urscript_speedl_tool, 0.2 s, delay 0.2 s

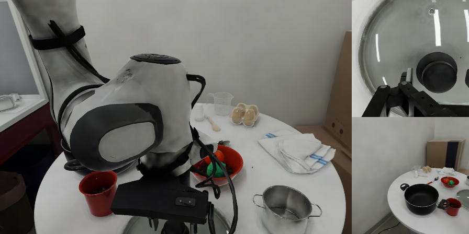R -31 399 307, 0 100 0, -98 0 20, 73. Camera 453, -3 44 90, 100 7 0

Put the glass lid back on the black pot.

speedl(in_tool([0.002, -0.002, -0.001, 0.01, 0.00, 0.02]), a=5)
rq_move(157)
